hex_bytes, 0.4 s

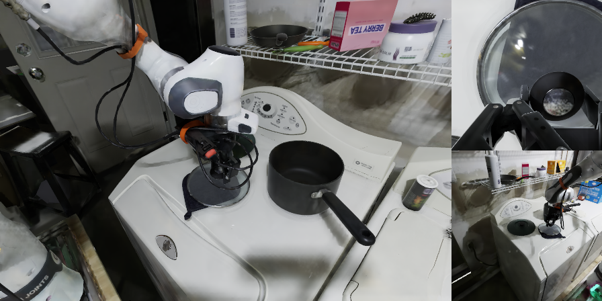R -44 450 507, -10 99 3, -57 -9 82, 55. Camera 500, -4 58 81, 100 6 0

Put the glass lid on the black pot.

80E81C4A68357C77F9D1B
